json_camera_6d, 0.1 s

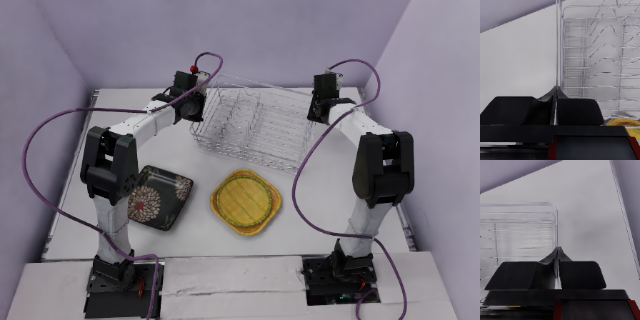R 274 -156 961, 21 -23 95, 96 25 -15, 2. L -145 -160 964, 19 -21 96, 96 26 -13, 2. Camera 852, 2 -52 -85
{"right": {"position": [0.274, -0.156, 0.961], "rotation": [0.206, -0.941, -0.269, 0.956, 0.252, -0.151], "gripper": 0.002}, "left": {"position": [-0.145, -0.160, 0.964], "rotation": [0.221, -0.942, -0.251, 0.957, 0.259, -0.130], "gripper": 0.002}}

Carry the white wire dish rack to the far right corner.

{"right": {"position": [0.276, -0.172, 0.946], "rotation": [0.197, -0.925, -0.325, 0.956, 0.254, -0.144], "gripper": 0.000}, "left": {"position": [-0.142, -0.177, 0.948], "rotation": [0.204, -0.928, -0.313, 0.957, 0.256, -0.136], "gripper": 0.000}}
